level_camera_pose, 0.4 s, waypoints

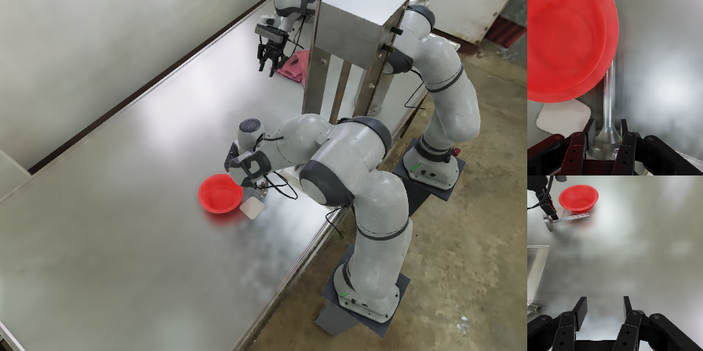R 0 954 1091, -35 82 -45, -79 0 62, 50. L -47 1136 659, 0 100 0, 27 -1 96, 37. Camera 1198, -1 85 52, 100 1 0
R500738523465582455421500562050 L488784415500600500527499596037

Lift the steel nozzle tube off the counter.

L486789415500600501527499596038
